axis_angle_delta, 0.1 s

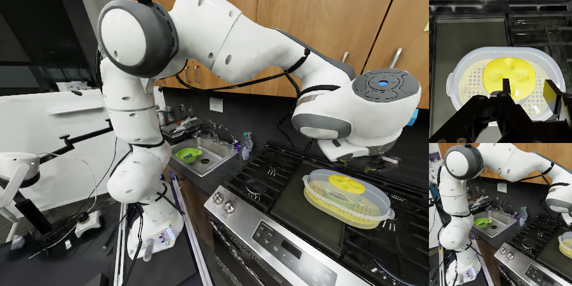R 602 -325 464, 66 7 -75, 18 -98 7, 44. Camera 40 -426 753, 40 79 -47, 88 -47 -4

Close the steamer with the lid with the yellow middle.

position: -1.4 0.5 -0.7; rotation: 0.19 0.96 -0.21 2.1; gripper: 4.4
